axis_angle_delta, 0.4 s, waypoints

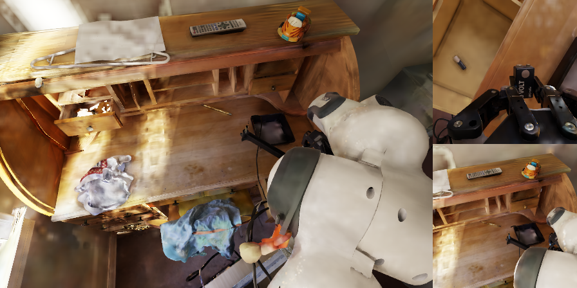R 519 301 277, -18 18 -97, -15 97 20, 28. Camera 3 179 1026, 26 42 -87, 85 -53 0

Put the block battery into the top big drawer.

position: -1.5 -8.1 -4.1; rotation: 0.24 0.07 0.97 20.2; gripper: 0.0
